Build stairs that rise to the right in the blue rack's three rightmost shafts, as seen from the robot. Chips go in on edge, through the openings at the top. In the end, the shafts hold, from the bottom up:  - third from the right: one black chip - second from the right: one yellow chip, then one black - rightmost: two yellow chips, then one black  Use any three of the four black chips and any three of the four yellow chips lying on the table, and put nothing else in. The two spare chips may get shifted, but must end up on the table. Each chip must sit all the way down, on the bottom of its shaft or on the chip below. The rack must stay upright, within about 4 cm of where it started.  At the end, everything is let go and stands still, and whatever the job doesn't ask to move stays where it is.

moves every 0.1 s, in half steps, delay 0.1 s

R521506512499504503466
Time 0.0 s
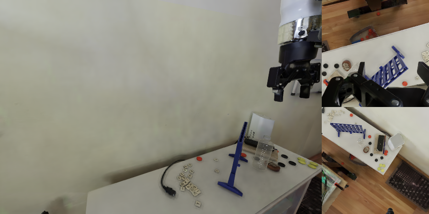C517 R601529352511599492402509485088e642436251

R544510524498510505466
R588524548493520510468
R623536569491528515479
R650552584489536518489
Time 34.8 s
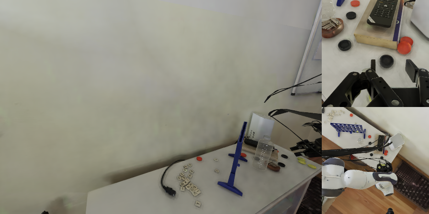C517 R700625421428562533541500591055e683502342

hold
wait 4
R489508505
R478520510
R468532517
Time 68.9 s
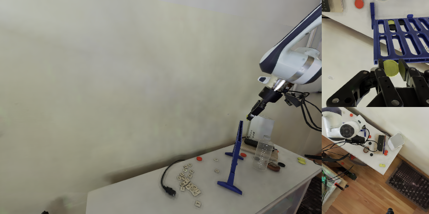C517 R615567413466591524442500419031e634437306

hold
R490500511500492500490
R480500520500486500490
R478502525500486500490
R481508526500490500490
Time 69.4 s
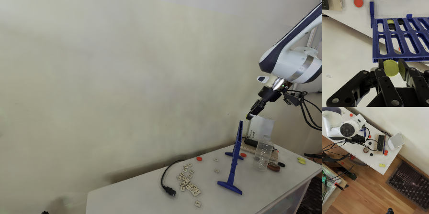C517 R613566414466591522445500416031e634437306

R487518524
R491526519
R493532519
R493536519
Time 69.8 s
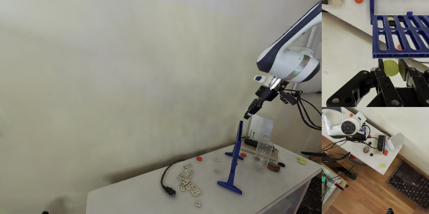C517 R612567415465591521446499416031e634438308

R492532521
R490530522
R493526523
R493524523
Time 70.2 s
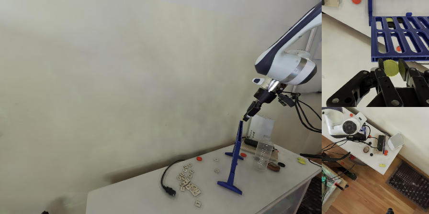C517 R611570415465592520447498415031e634439310

R495524522
R496522521
R497520519
R497518519
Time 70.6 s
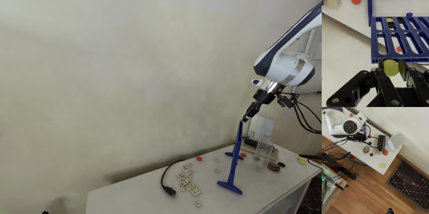C517 R611571415465592519447498415031e634439311

R497516519
R496514520
R496514520
R496512520
R495512518
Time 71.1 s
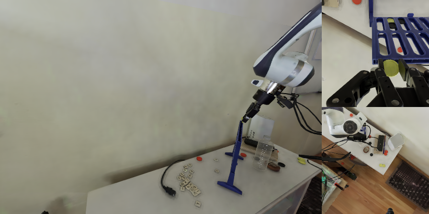C517 R611572416466592520447499415031e634440312

R496510511
R498508505
R501504502
hold
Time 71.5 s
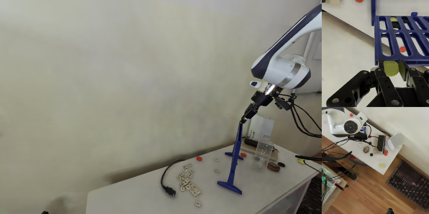C517 R610574417465591521447500415031e634441314

R500494500
R500494500
R501494497
R501496497
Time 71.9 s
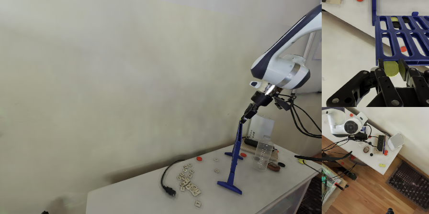C517 R610573418465591521447500415031e634441314

R501496497
R500496496
R500496496
R500496496
R500496496
R500496496
R500498496
R500498496
R500500496
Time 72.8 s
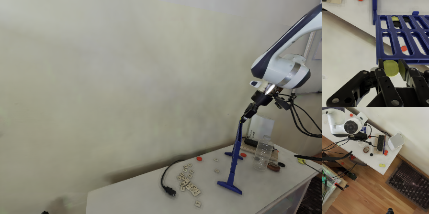C517 R610573418465591522447500415031e634441314

R499500494
R499502494
R499502494
R500500496498500501514
R500500496498500501514
R501498497500502500514
R502500499500502500507
